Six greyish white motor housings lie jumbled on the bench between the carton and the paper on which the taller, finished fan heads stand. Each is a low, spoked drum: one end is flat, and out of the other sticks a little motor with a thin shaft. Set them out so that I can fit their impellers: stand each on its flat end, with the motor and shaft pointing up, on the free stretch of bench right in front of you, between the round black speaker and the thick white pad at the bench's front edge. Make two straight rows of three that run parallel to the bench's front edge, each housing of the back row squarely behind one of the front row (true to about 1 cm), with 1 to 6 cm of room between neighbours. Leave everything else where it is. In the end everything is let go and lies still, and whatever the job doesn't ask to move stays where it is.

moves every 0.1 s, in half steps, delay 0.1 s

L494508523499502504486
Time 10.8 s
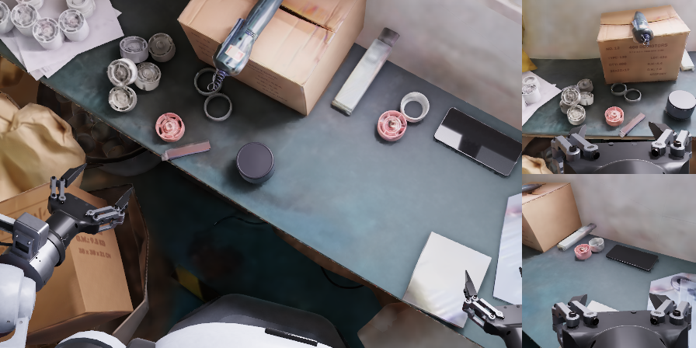C577 R595784274495559580600501506090e562739132 L436784313537559572589500455090e403734170

L488514547497506507486
L478524583498510511490
L472532605497512515500e398514632
L468536617497514517500e393496651
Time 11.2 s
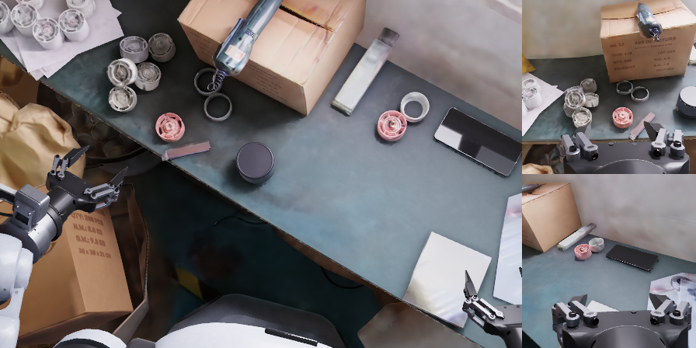C577 R595784274495559580600501506090e562739132 L433788325537563569586504450077e393738184

L468542615495514517500
L466546618495512517500
L470548617495512517500e442464653
L476554602495512517500e454454640
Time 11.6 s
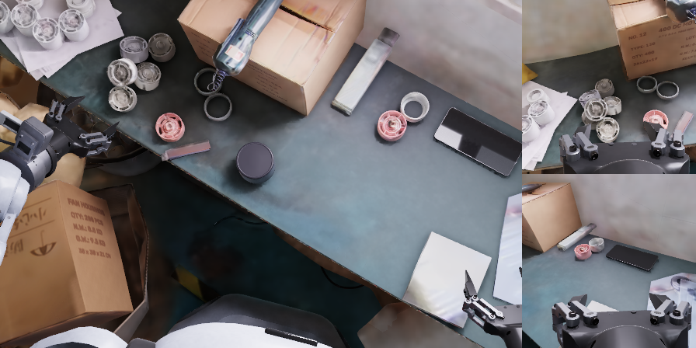C577 R595784274495559580600501506090e562739132 L428796349536569563580513441077e377736214

L477560587495512517500
L489554555496508511500
L497544531499504506500
L504526511e498492525
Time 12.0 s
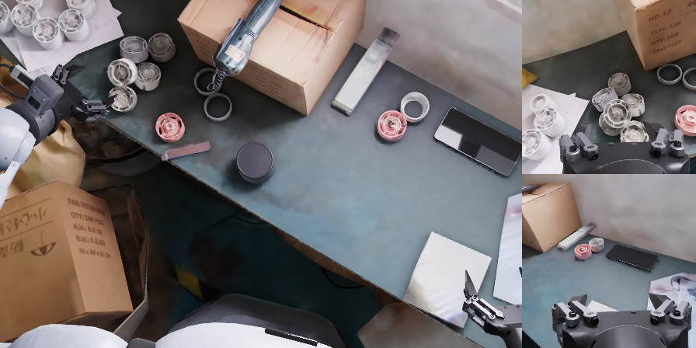C577 R595784274495559580600501506090e562739132 L425806364533574559574519435077e371731235

L499508504e494486513
L496500503
hold
hold
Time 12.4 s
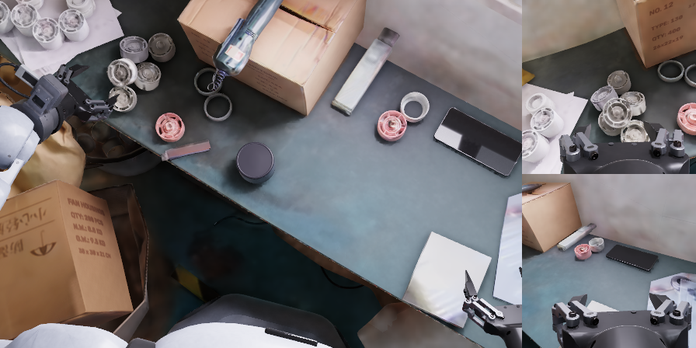C577 R595784274495559580600501506090e562739132 L425808365533574558573519435077e371730238

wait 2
L511518516
L522536533
Re519480491 L527546538
Re525474490 L525546540
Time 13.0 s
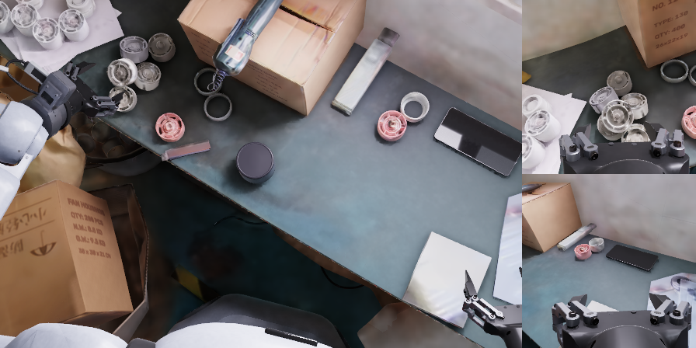C577 R595784274495559581600501505090e562739132 L428813369533574559573519435077e374734241

R498502498 L520538531e518522535
L514528522e513510528
L504514511500502502460
Re527470489 L501506506500500500460
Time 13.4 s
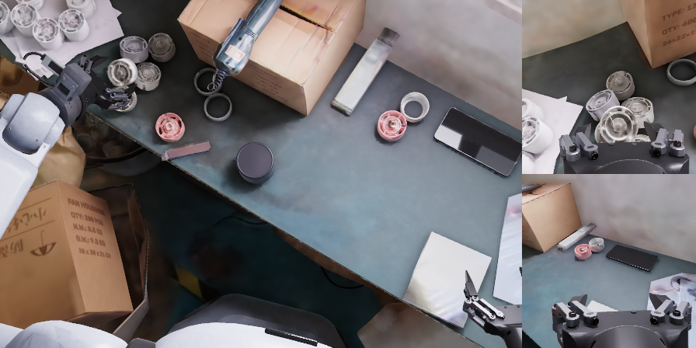C577 R595784274495559580600501506090e565737131 L431820374533574559573519435071e377739248

R480504512496498511490e551478499 L500502502500500500460
R459508522492494522490 L502500500500500500460
R438506541490494536492 L501484494500500500460
R422508553488492547500e620504548 L500466488500500500460e479464496
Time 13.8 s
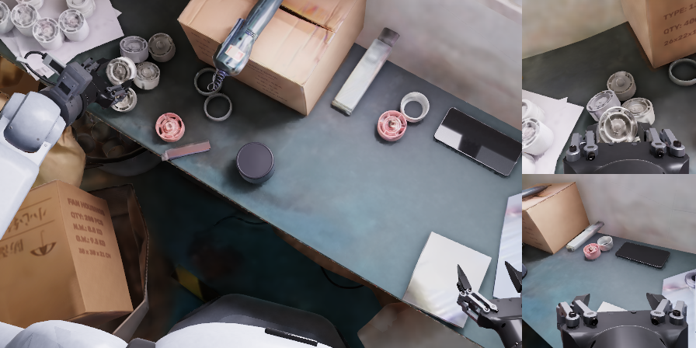C577 R589785277486561578599514507082e574736133 L431820375533574559573519435052e377738248

R415508560488490549500e667464558 L504436477503506491490e465440484
R416520552482488546500 L510420466505510485490
R416520552482490548500 L544424450510514476490
R418516553482490548500e600502596 L582434435512520467490
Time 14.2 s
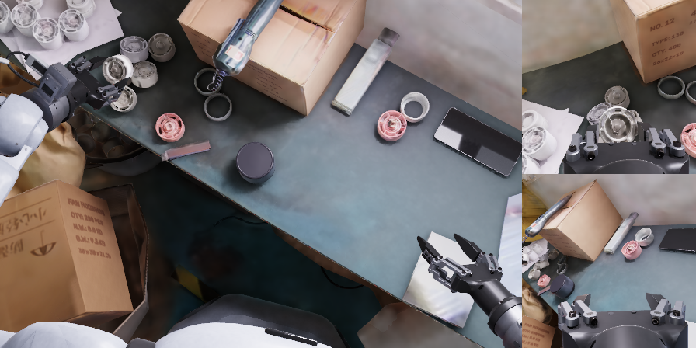C577 R570785289458558570586550511080e599736146 L433806370542568560572515432052e372730244

R418520553482490548500e587508600 L602460425512522465490
R422520554482492548500 L607474430512520465490
R420522553482492548500 L615486429512520463490
R420522555482492548500e535532605 L618488432512520463490
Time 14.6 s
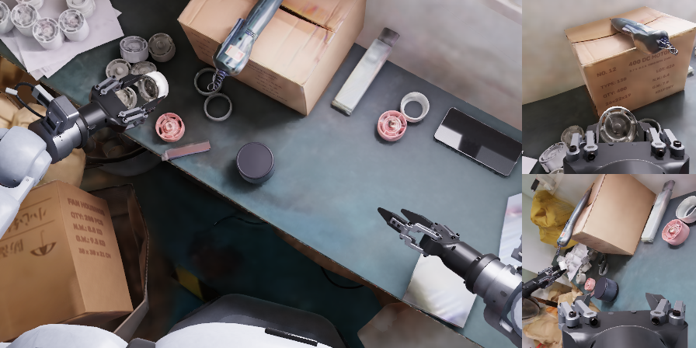C577 R552787300433544560561579510080e614741167 L454797357566548558564505423052e371731234

R418522553481492550500e528530609 L618494432512520463490
R422526553480492548500 L617488438512520463490e550580473
R422524553482492546500 L613492439512520465490e559582477
R424522550481492544500e499528610 L614488443514518463490
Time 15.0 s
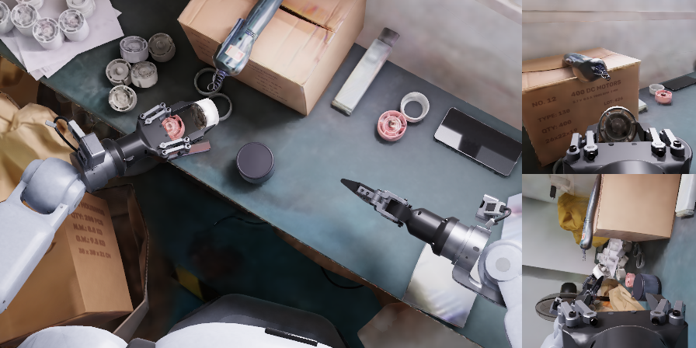C577 R533788311416521550526596503080e617750188 L479794343584523549551498414052e380745229

R444522536484494533500e501514587 L615490441512518463490
R464524525488496523500 L615492439512520463490
R488520512492500510500 L600492448511518470490
R503516504 L584496459508514474490
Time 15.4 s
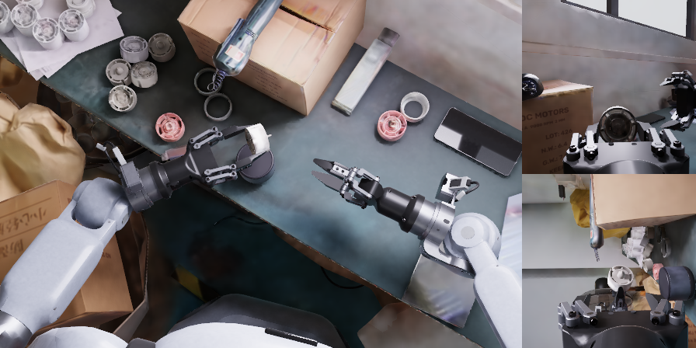C577 R520789318411504545503600497080e616754205 L502791330592495538537495407052e393760227

R508512501e527470517 L558496471507510481490e559544498
R508512499e532464523 L540500483504506487490e548532494
R509514496 L516500497
R508512497
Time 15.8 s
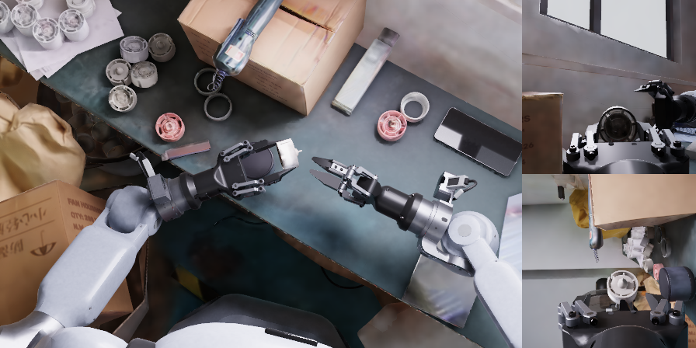C577 R520789318411504545503600496080e618751208 L514791324593482531531494405052e404768227

R509506503
R507502503
R504502501
hold
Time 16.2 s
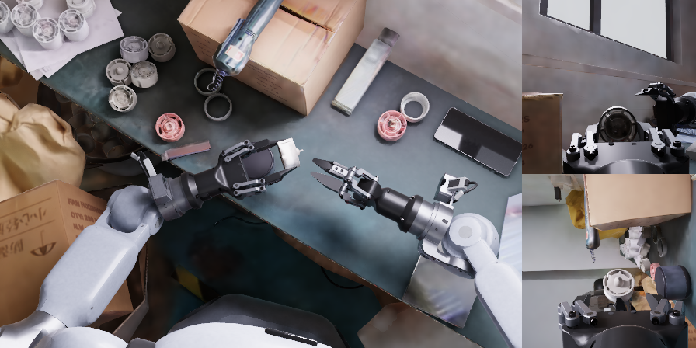C577 R521790318411505545503600495080e618751207 L514791324593481531531494405052e404768227

hold
hold
hold
R481502509
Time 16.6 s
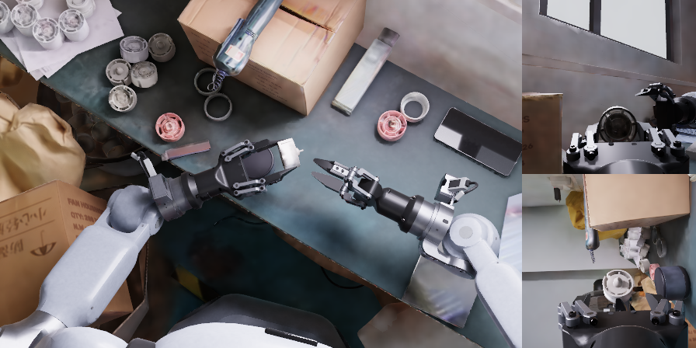C577 R521791318411505545503600495080e618751208 L514791324593481531530494405052e404768227

R463504519502500498500
R453504521
R455504520e497500541
R466504516e503490542 Le510506488
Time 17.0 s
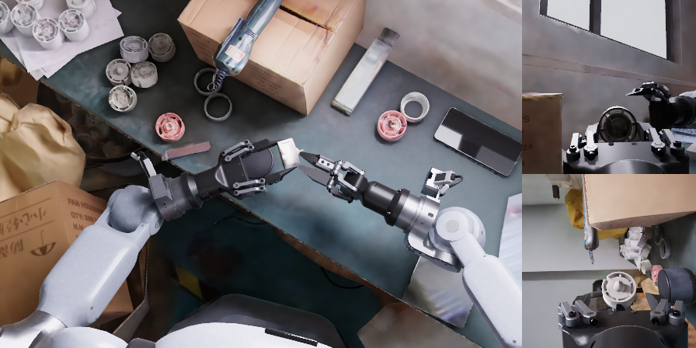C577 R514791322411506546504600495080e616753211 L514791324593481531531494405052e404768227

R473504511 Le514508487
R487504506500500500460
R494504503500500500460 L500504498
R500504500500500498460e513482518
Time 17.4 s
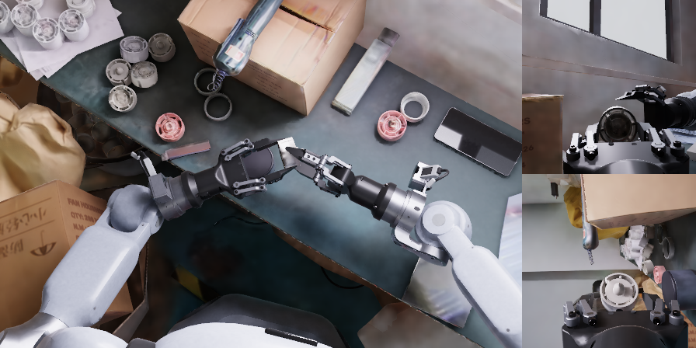C577 R510791324411506546504600496061e616753217 L514790324593481531531495405052e406769226

R498502500500500500460e516478522
R498500500500500500460
R498500500500500500460 Le512506488
L500500498500500500524e514506487
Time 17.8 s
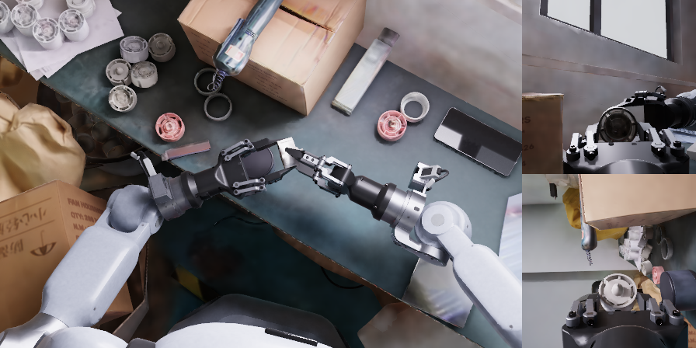C577 R510792324411506546504600495053e618750219 L514791325593481531531495405052e406769226

Re511480518 L500500498500500500524
Re514478522 L481504493500500500521
R502502498 L463506488500500500507
R513502502504498489490 L439514489495492507500
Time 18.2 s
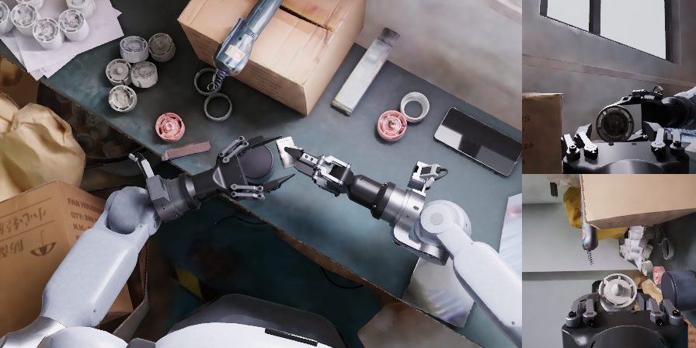C577 R509791324411506546504600496053e619748221 L512791323593481531530494405074e406768223

R525502506510496478490 L423518489492484514500e468470435
R526504497518494464490 L409518500489478518500e465462429
R520512486521492456490 L399518516485474521500
R510512476522490453490e533448500 L397518527486474523500
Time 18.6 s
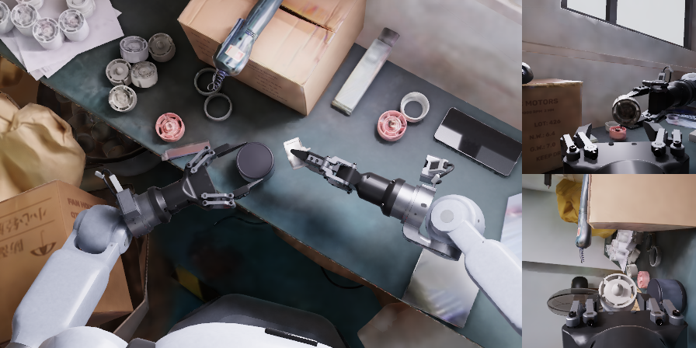C577 R514794324412520544525597505053e623743220 L496796323590494543543491410075e399762214

R505514473524490453490e528454499 L400518530486476523500
R501514469522490455490 L401520536486476523500
R499514470522490455490 L401518540488474523500
R497516470522490455490 L401518540488474523500e487476474
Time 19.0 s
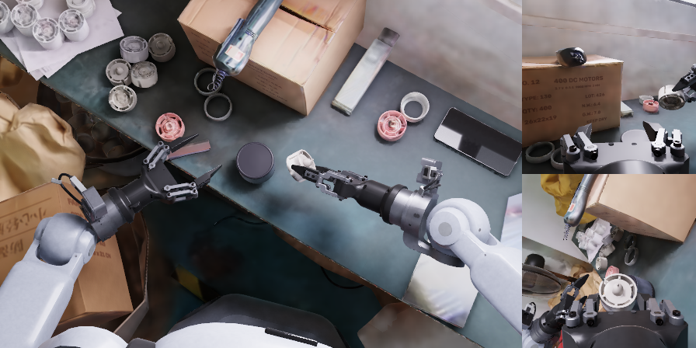C577 R516799319421544544557579523053e628736219 L475801330580514559560490421075e391753207

R495516470522490455490 L402518542486474523500
R495520472520490454490 L400516544486474523500
R493522475521490456490 L402516544486476523500
R491524475521488456490 L402518544488474523500
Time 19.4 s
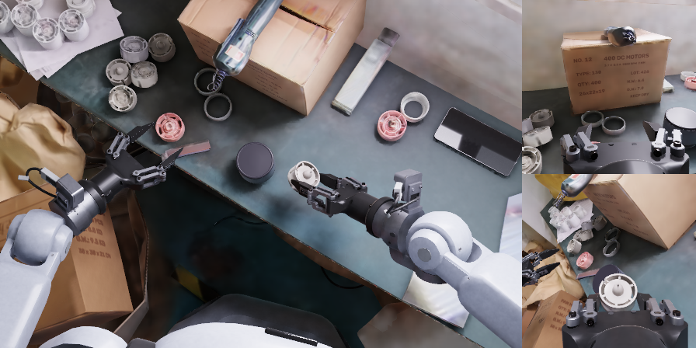C577 R518804315438562549579549537053e629734220 L455807338564534569575492434075e387748204

R490530475520488454490 L405518546488474523500
R488530480521488456490e481526528 L408526545485474521500
R488532478519488456490e475528533 L408528551487474521500
R491534481516490463490 L427530548489478518500
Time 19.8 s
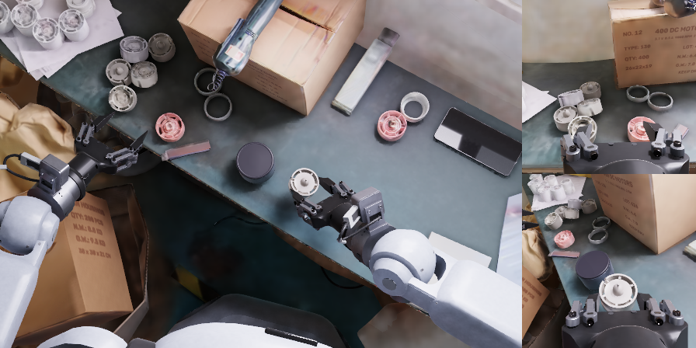C577 R519810314460572557587511548053e625738225 L436813347543551575587499450075e386747206

R487532482513490469490 L445534542491482516500
R493540485505494483490 L475530531494486511500e518530523
R491548483e496496521 L492528522496490509500e521528517
R500536490e501488518 L502514510
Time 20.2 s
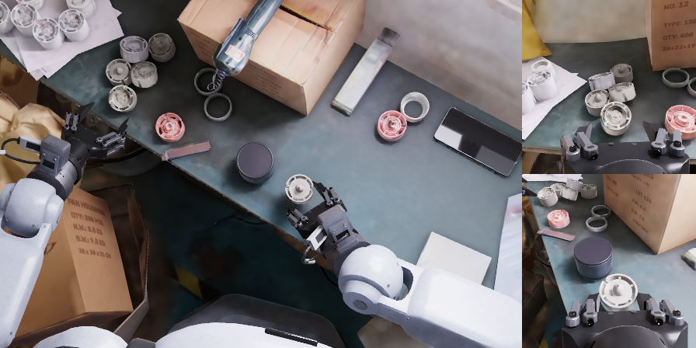C577 R517815312470573562585491551053e621743229 L427820354528560575592506461075e387751212

R501516492 L497502505
R499508492 L494498503
R497508492 L494498503
R499508492 L494498503
R499506492 L494498501
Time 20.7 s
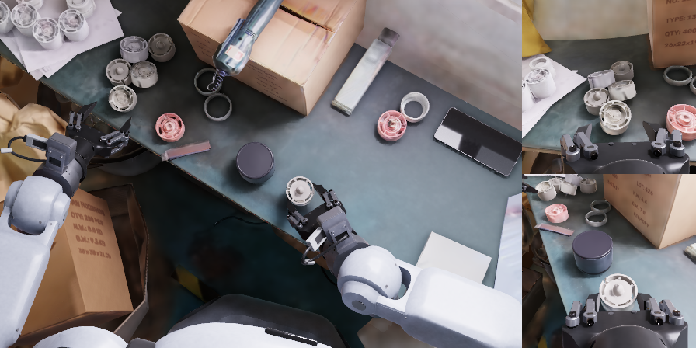C577 R517818312471573562585491552053e621742231 L427822355527560575592507461075e388752213

R499504494 L494498501
R499502496
R500502498
hold
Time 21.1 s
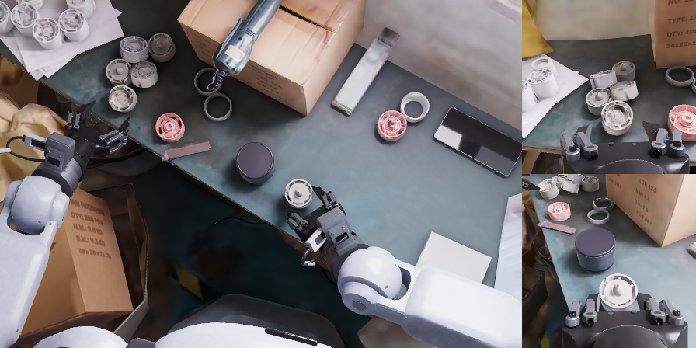C577 R517819311470573561585491552053e621741231 L427821355527560575592507462075e388752213

hold
R504504497
R505508495
R507508495
R504510497e504488511
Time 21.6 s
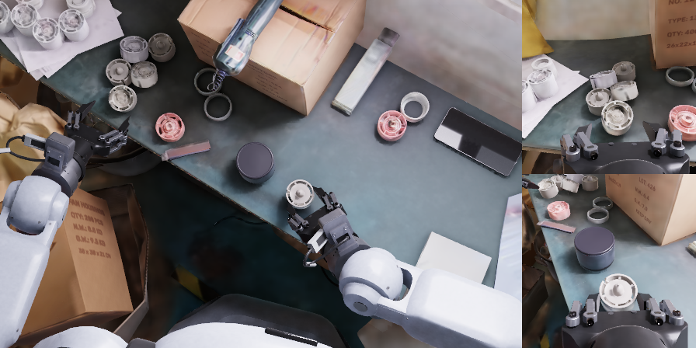C577 R518819311470573561585491552053e622741231 L427821355527560575592507462075e388752213

R502512498e503488516
R500510502
R498510500
R498508502
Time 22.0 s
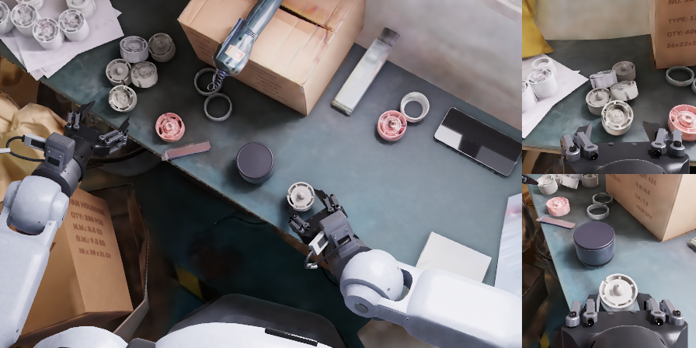C577 R518822310470574561585492552053e622739233 L427821355527560575592507462075e388752213

R498510500
R498512498
R498512498e500494510
R498510498e498494513
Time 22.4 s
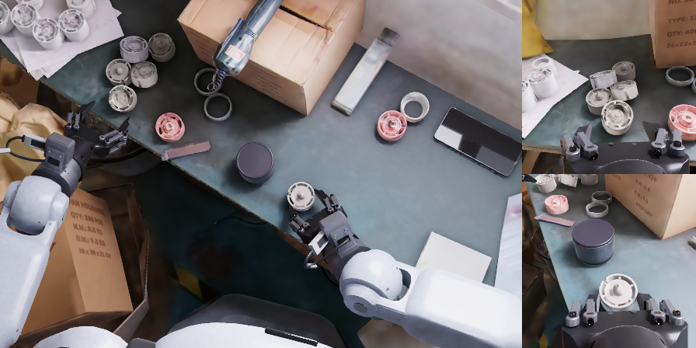C577 R518824311470574561585492552053e622740233 L427821355526560575592507462075e388752213

R500508500
R500510500
R498510500
R500514498
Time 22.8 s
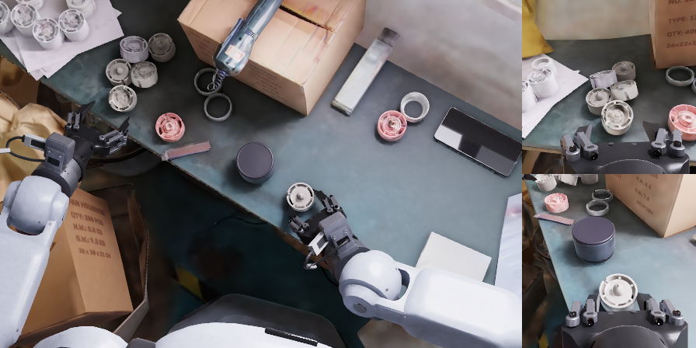C577 R518825311470573561585491552053e621739235 L427821355526560575592507462075e388752213

R501518496
R500500500500500500490
R500500500
hold
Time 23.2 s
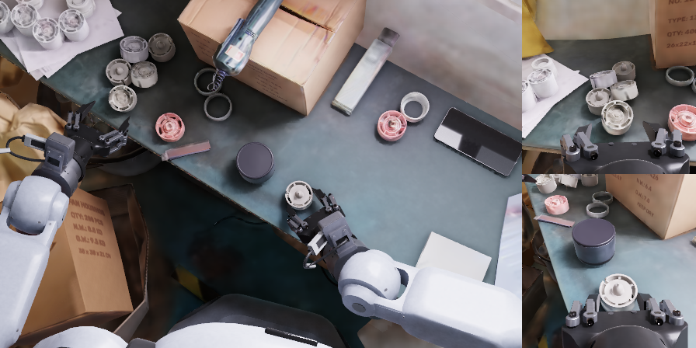C577 R518825312469572562585492552053e621740235 L427821355526560575592507462075e389753213

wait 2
R500502498 L507514515
R499502496498500498490 L512526530
R499502496498500498522 L515528538
R499500496498500498522 L513524538
R500498498500500500519 L512520530
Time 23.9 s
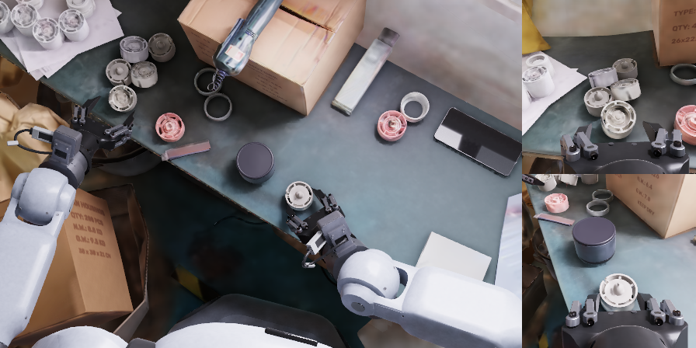C577 R518825311470574561585491552060e621740235 L428826360526561575592507462075e390756218

R496494501500500500507 L510514525
R498486498 L506506513500500500460
R499478496 L505500507500500500460
R504464491 L503498506500500500460
